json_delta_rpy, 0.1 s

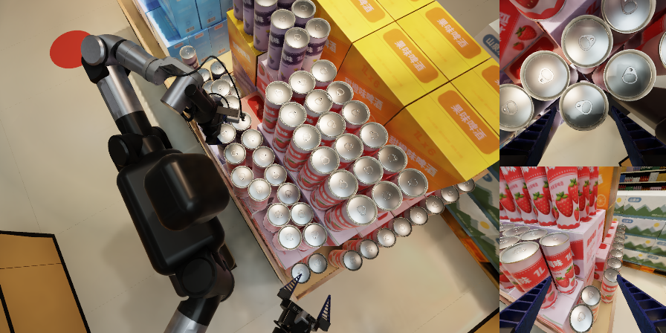R 245 -401 226, 88 40 -24, 42 -91 0, 103. L 248 201 229, 28 -22 -94, -62 -79 0, 90. Camera 132 -195 1145, 14 25 -96, 87 -50 0

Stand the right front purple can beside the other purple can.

{"left": {"position": {"x": 1.2, "y": -1.1, "z": -5.3}, "grip": 0.88}}
